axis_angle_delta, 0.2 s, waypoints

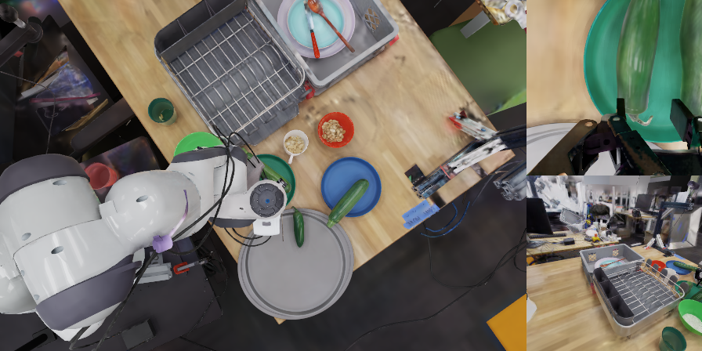R 444 -34 58, 0 1 -100, 95 32 1, 47. Camera 438 -36 1140, 3 6 -100, 90 -43 0

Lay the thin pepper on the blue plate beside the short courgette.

position: 1.2 -4.0 4.8; rotation: -0.02 0.04 -1.00 14.8; gripper: 5.5
